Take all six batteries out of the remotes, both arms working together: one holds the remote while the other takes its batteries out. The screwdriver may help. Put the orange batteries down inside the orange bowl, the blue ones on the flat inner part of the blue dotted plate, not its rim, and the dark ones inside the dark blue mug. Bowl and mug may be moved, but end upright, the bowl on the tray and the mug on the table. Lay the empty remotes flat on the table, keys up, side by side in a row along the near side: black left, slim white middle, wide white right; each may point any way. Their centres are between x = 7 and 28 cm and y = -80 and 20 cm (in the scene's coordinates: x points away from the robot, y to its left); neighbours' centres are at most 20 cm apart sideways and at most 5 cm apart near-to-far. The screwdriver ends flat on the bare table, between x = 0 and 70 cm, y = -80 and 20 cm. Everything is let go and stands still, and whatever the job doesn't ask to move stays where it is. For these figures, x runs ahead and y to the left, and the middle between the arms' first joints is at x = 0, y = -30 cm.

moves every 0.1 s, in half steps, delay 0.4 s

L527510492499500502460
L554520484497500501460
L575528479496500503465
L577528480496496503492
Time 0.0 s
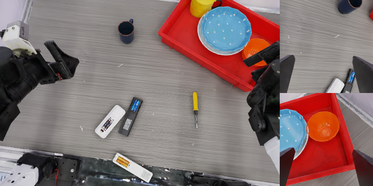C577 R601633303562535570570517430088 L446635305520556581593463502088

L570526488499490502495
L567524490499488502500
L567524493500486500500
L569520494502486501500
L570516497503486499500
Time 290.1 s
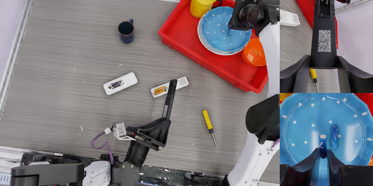C577 R588659356504579561600501492009 L523658266538501592539409485039

R486522501 L514466517492502468490
R486542501 L521448525488502455490
R488560501 L526430532487502443490
R490560501 L535414532487504436490
R492544507 L538404530487508432490
R493526512509500500492 L537402529488508430490
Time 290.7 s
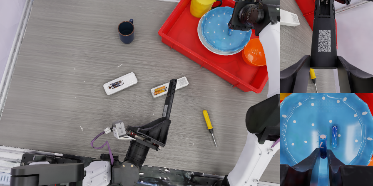C577 R588660356504580560600501492009 L523657267538501593536408486039

R493528510506500501492 L535398528486508429490
R493524505 L533396527487508427490
R493512505 L533394527487508427490
R494510503 L530392528489508428490
R492512502 L529394530488508430490
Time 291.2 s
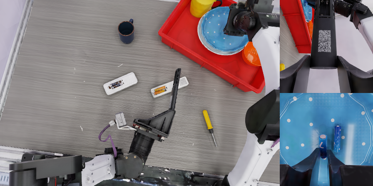C577 R587669355504581559600501492009 L527649273536497593508401494039

R493512501502500501514 L528396529488508430490
R494510499502500501511 L528400529488510430490
R494506499500500500509 L521420520493508446490
R496498500 L514442512495508463490
R496472503 L508464507498508478490
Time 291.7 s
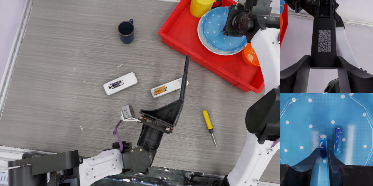C577 R587670356504580560600501492009 L532636278535492593474403501039

R499454502 L507470504500506484490
R497426494504500505500 L505468503501506485490
R491400486504500509500 L505468503501506485490
R487394477502500513500 L505470503502506488490
R478380461506500522500 L504474502501504489490
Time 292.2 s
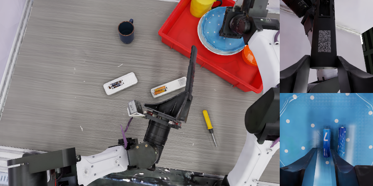C577 R586672355503580560600501492020 L535629281534489593455411506039

R469364452512502529500 L500480500501502494490
R465366443513502534500 L498486499
R463380434511502538500 L496488498
R458402430508500541500 L496490498
R461420429505500541500 L496490498
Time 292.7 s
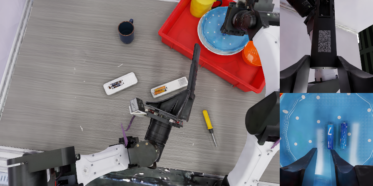C577 R584664354500580560599507491020 L536626281535487593451413507039

R463422430505500541540 L498494499
R465416431508500541540
R463410430510500540537
R475424450509498530509
R474428447509498530506
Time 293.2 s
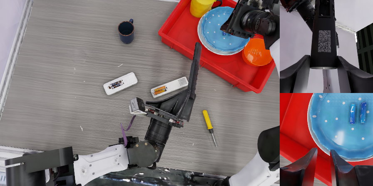C577 R576647343485576564596527491024 L536625281536486592449414507039

R471434444508498532500
R466438425505498537500
R475440441505498528500
R474432443509496530500
R473436440508496532500
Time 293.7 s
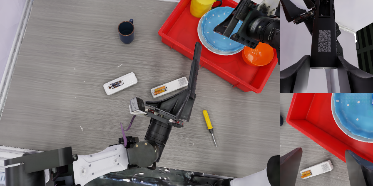C577 R570637332471570566589545491066 L535624281536486592449414507039

R468446421503494536500
R475452437503496529500
R472446437505494528500
R470448434504494530500
R466456416502492535500
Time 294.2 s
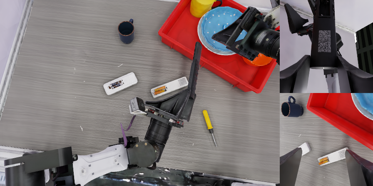C577 R565631321460564566580559491066 L536624281535486592449414507039

R474460434501494528500
R475458437504492527500
R477462442502492526500
R475476437499492527500
R478474440498492524500
